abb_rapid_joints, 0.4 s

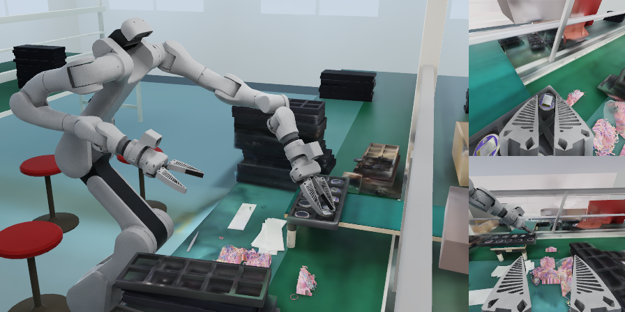R joints -127 3 7 -164 5 -18 5, 345 -258 274, 94 -1 -35, -1 -100 -1, 119. L joints -12 6 58 -56 -57 50 8, 747 -121 187, 57 -41 -71, -58 -81 1, 41. Camera 974 -1609 903, -32 88 -34, 94 34 0
T_ROB_R: MoveAbsJ [-127.0,3.0,7.3,-164.1,5.2,-17.5,4.7], vmax, fine, tool0;
T_ROB_R: g_MoveTo 118.8;
T_ROB_L: MoveAbsJ [-11.6,5.8,58.5,-56.1,-56.8,49.6,7.6], vmax, fine, tool0;
T_ROB_L: g_MoveTo 41.0;

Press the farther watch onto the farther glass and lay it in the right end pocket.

T_ROB_L: MoveAbsJ [-11.6,4.5,59.3,-53.2,-55.9,47.8,6.4], vmax, fine, tool0;
T_ROB_L: g_MoveTo 34.1;
